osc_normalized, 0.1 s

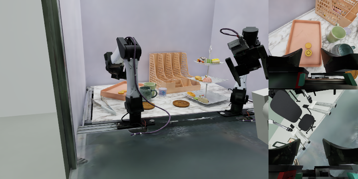R -282 -91 297, -76 56 -34, 65 61 -45, 88. L 446 300 140, 69 -60 -41, -64 -77 4, 73. Camera -875 492 478, 93 -19 -30, -20 -98 0

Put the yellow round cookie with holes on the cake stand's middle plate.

[0.000, 0.000, 0.000, 0.000, 0.000, 0.000, -1.00, 0.013, 0.013, -0.065, 0.001, -0.003, 0.006, -0.65]
